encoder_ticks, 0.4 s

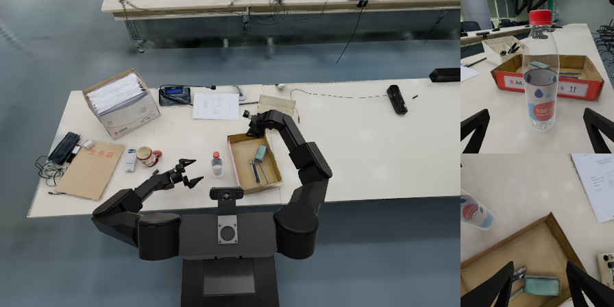R joints -53 27 43 -67 -59 47 69, 547 -122 243, 20 54 -82, 94 -34 1, 56. L joints 26 -46 -60 79 33 -32 30, 393 145 131, 39 -92 -6, -92 -39 -1, 100. Camera -131 0 1275, 47 -2 -88, -4 -100 0
1444,2356,2534,1280,1380,2577,2828,56,2342,1522,1363,2945,2423,1687,2385,100

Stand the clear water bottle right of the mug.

1444,2356,2534,1280,1380,2577,2828,56,2335,1533,1363,2939,2414,1691,2404,100
